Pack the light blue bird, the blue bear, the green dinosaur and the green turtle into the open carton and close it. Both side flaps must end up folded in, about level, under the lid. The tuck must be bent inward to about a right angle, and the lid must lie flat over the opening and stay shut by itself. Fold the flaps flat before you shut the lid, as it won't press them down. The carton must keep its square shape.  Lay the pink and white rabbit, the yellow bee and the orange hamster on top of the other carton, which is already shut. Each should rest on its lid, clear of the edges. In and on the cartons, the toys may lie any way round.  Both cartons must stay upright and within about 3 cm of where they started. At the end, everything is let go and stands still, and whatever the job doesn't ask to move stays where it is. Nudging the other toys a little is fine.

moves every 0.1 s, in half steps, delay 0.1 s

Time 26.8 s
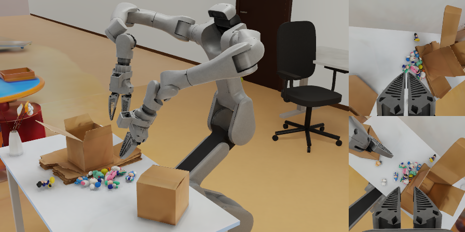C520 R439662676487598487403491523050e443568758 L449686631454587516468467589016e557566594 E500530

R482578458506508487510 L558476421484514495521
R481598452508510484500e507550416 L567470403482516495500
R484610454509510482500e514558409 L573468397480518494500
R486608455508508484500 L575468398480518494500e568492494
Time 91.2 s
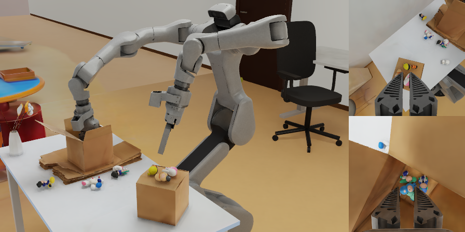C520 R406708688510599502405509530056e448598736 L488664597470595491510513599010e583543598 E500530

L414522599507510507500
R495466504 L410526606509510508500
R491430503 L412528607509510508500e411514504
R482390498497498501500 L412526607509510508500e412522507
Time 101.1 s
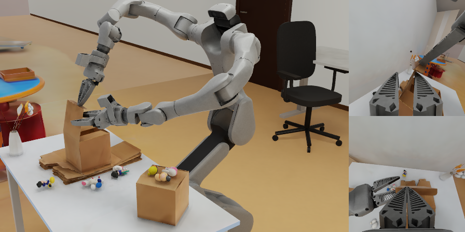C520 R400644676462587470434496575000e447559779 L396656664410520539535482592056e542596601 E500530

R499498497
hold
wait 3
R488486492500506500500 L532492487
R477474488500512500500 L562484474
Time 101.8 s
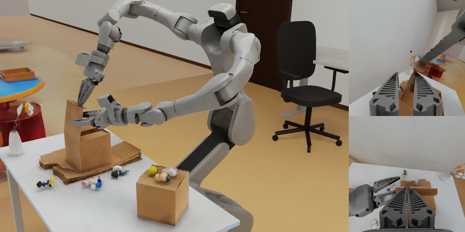C520 R400643675461587470434497575000e447558778 L397656664410520539535482592056e544595600 E500530

R468490479499508502500 L597486460493502493500
R467512477 L616484453485504486500
R491536499e499494490 L613490454474508474500
R512544518e506494513 L603496459465512466500e587410480
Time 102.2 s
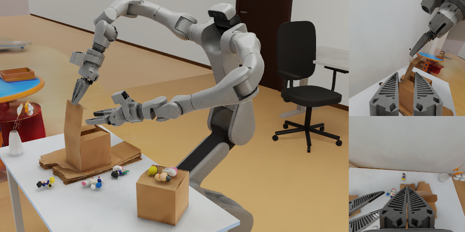C520 R395643672460587471438497578000e447557775 L416653657413529539536484592056e559587593 E500530

R530528534 L587494468465512466500e560418491
R541518543 L583504475468512465500
R545528555 L556500484478508476500
R543536559 L531494489484506487500
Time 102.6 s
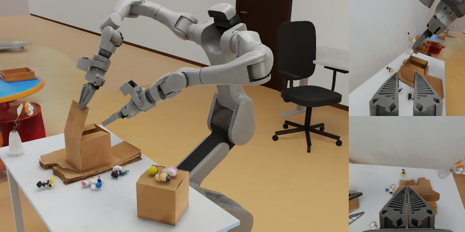C520 R402649679460587471437497578000e448558781 L433654651426556536541495591056e570572591 E500530

R541546558 L517500496493504493500
R537552553e521520552 L508500503
R530558546e519518541 L504504505
R523550534 L504504505
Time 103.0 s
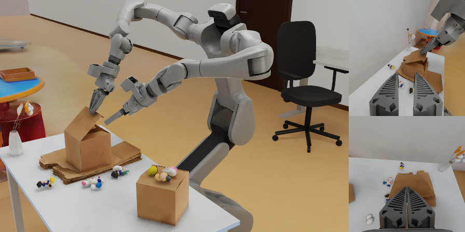C520 R410660690460587472438496578000e452564792 L435653650428561534542498591056e570568591 E500530

R516552530 L505504503
R515556529 L504504505
R510550521 L504504505
R508544517e501500503 L503502502
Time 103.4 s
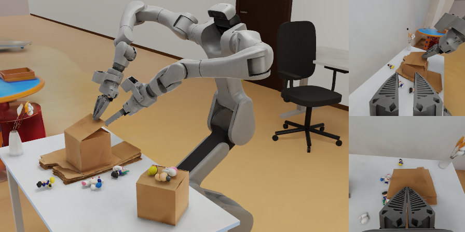C520 R412669695459586471437496578000e454568797 L436653650429561535542498591056e570568591 E500530

R506540513e499494497
R498526506
R498524506
R503528509
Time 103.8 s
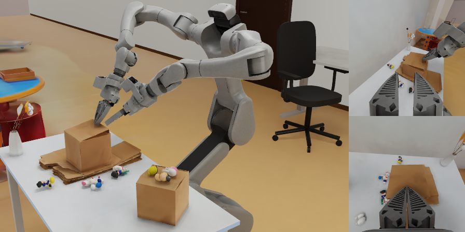C520 R412675697459586471437497578000e455569798 L436653651429561535542498591056e570568591 E500530

R501528510
R501528510
R502520508e496496495
R501512506e498492496
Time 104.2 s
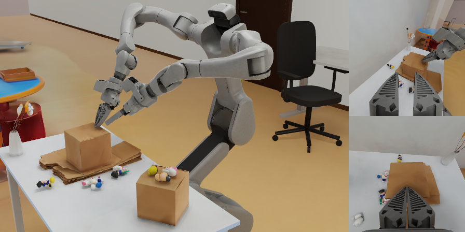C520 R413679698459587471437497578000e454570798 L436653651429561535542498591056e570568591 E500530

R496502502
R500502504
R500502504
R500504504
R500502504
hold
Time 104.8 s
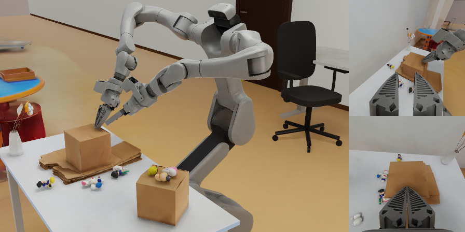C520 R412680698459587471437497578000e454569797 L436653651429561535542498591056e570568591 E500530

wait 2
R501472503501500498540
R501442503501498498540
R486414510508482498540
R480404520516466498540
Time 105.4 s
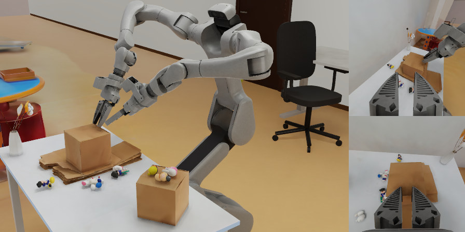C520 R413674699462588472436497576039e455566798 L436653651429561535542498591056e570568591 E500530

R471414522514466500540
R474432519513472501540
R483462511509486501540
R491484503503496502530
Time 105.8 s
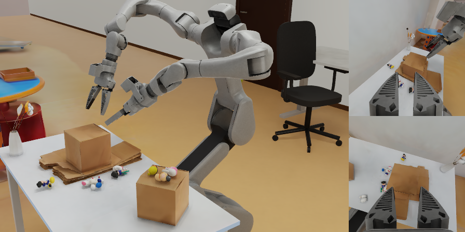C520 R410661703470591473422493562090e457558798 L436653651429561535542498591056e570568591 E500530

R497496501500498500514e499506502
hold
hold
hold
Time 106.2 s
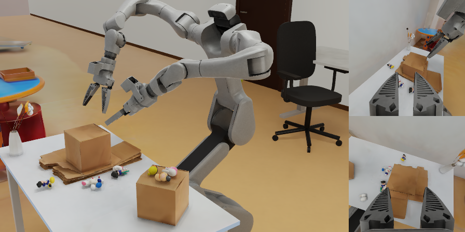C520 R409658704470592473421492560119e457558798 L436653651429561535542498591056e570568591 E500530

hold
hold
hold
hold
